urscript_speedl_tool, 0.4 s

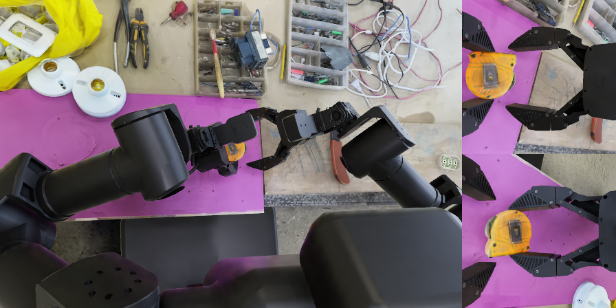R 222 792 136, -61 77 -19, -29 0 96, 90. L 183 780 125, 47 87 16, 31 0 -95, 66. Camera 853, 24 96 14, 97 -24 0

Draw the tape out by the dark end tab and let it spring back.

speedl(in_tool([0.000, 0.000, 0.000, 0.00, 0.00, 0.00]), a=5) # right
rq_move(43) # right
speedl(in_tool([-0.002, -0.001, 0.000, 0.00, 0.00, 0.00]), a=5) # left
rq_move(196) # left
